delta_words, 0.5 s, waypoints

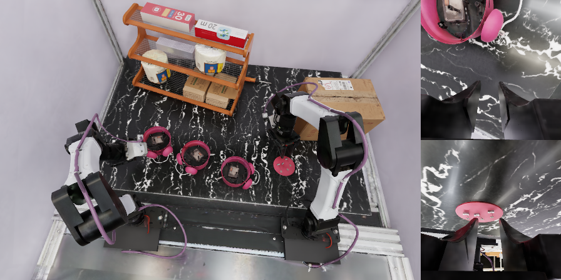R 313 847 377, 9 98 -20, 92 0 40, 30. L -295 807 342, 44 84 32, 21 25 -94, 29. Camera 882, 1 89 45, 100 -1 0

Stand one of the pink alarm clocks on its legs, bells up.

R right 5 down 11 near 6 ccw 2 close 1 L right 76 up 6 near 24 ccw 2 close 1
